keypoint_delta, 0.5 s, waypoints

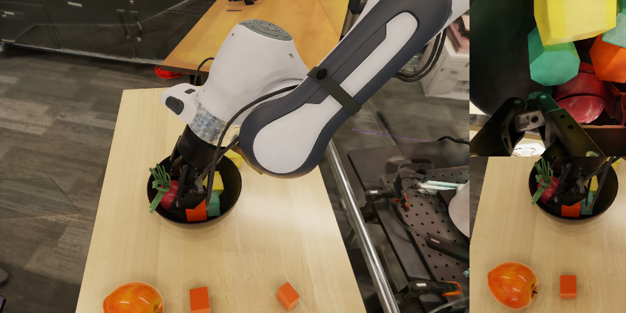R -114 516 359, -46 88 -14, 28 -1 -96, 52. Camera 552, 0 75 66, 100 0 0

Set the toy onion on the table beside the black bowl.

R525442512509498462487499539
